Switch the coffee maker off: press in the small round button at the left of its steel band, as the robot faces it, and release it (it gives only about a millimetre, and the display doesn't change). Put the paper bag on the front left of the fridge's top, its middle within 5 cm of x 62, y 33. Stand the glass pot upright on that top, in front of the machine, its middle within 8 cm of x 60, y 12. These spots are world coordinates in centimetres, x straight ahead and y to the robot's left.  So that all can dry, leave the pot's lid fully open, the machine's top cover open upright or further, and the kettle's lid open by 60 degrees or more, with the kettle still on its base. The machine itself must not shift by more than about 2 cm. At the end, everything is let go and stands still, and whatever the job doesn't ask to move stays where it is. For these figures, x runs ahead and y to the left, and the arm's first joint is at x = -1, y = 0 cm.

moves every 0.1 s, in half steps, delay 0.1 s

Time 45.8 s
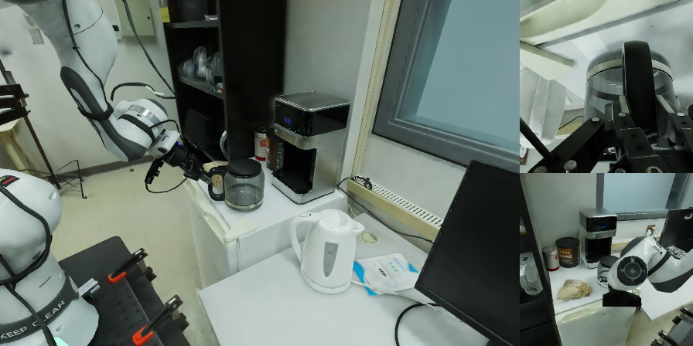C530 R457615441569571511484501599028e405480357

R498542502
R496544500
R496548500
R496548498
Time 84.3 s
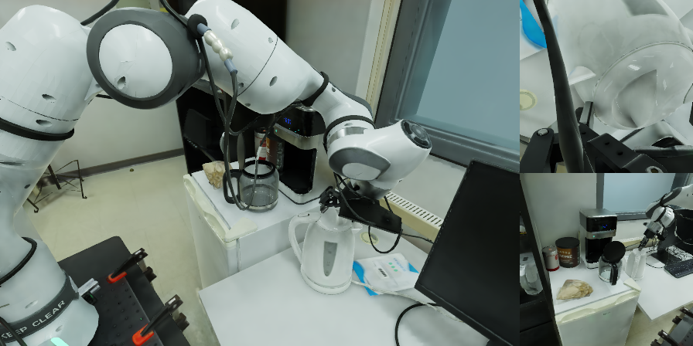C530 R555620397481589542404473512088e462510346

R496504496
R496502498
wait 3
R496498500
R496496500
R494494499
R494490499
R494488499
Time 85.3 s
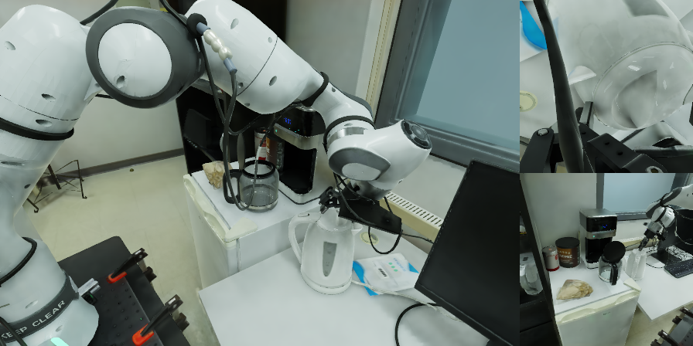C530 R554620397481589541404473513088e461510346

R496486500
R496484500
R498482500
R500480500
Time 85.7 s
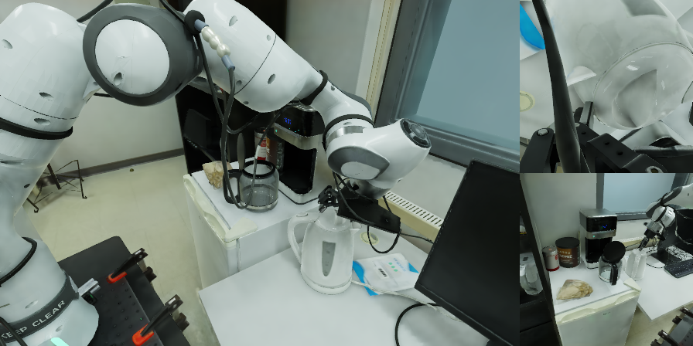C530 R553620397480589542405473512088e461509346

R500478500
R502476500
R504478500
R506480499
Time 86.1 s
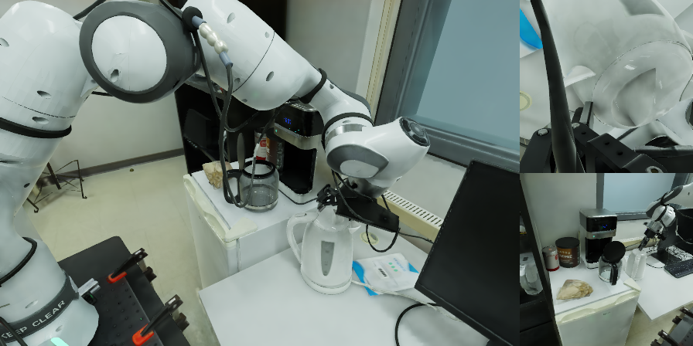C530 R552619397479589542405472512088e460508346

R508482499
R508484499
R508486499
R506490499
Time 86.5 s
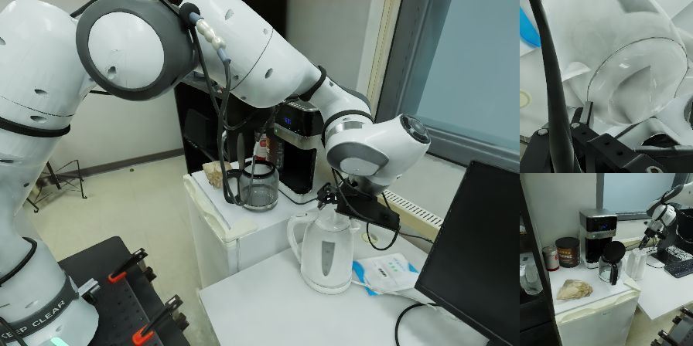C530 R552617397479588542405472512088e460507346

R508496497
R508500497
R506504497
R506504497
